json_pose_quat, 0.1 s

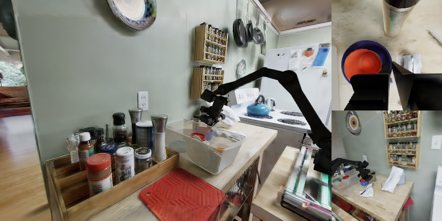R 475 44 50, 31 0 -95, -2 -100 0, 2. Camera 41 760 317, 74 -64 -20, -65 -76 1
{"arm": {"position": [0.475, 0.044, 0.050], "rotation": [0.000, 0.988, -0.010, 0.155], "gripper": 0.002}}

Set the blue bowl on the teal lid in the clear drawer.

{"arm": {"position": [0.476, 0.045, 0.065], "rotation": [0.000, 0.988, -0.011, 0.156], "gripper": 0.000}}
